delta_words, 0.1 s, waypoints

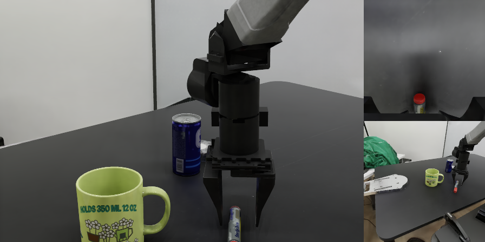R 82 336 549, 5 100 1, 99 -4 -13, 48. Camera 355, 0 33 95, 100 0 0

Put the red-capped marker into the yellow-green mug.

R left 5 up 2 away 15 tipaway 2 tipleft 2 open 1
